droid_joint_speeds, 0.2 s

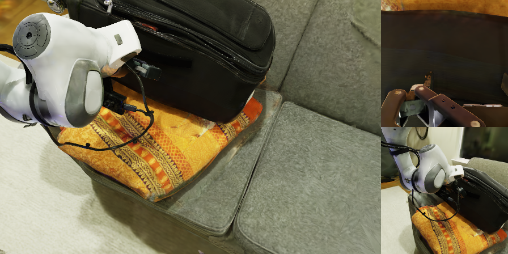R joints 9 46 -12 -117 -14 203 18, 714 4 305, 64 -1 -77, 0 100 -1, 88. Camera 319 -344 840, 46 25 -85, 47 -88 0

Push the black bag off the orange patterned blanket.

[-0.14, 0.06, 0.06, 0.16, -0.08, -0.03, -0.02, 0.00]
